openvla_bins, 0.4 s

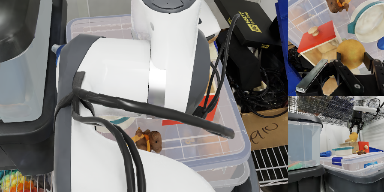R 22 -45 788, -2 22 98, -95 -31 5, 50. Camera 1009, 0 -61 -79

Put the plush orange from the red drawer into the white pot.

93 131 139 130 124 112 112
